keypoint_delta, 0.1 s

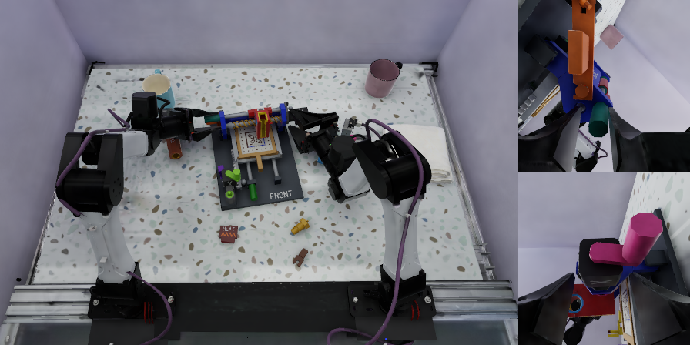R 99 853 634, -39 2 92, 0 100 -2, 70. L -120 839 618, 79 38 48, -8 -72 69, 33. Camera 949, 0 88 48, 100 0 0

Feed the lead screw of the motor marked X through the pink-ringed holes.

R524503484497528509500535482 L473493491499496505499504500
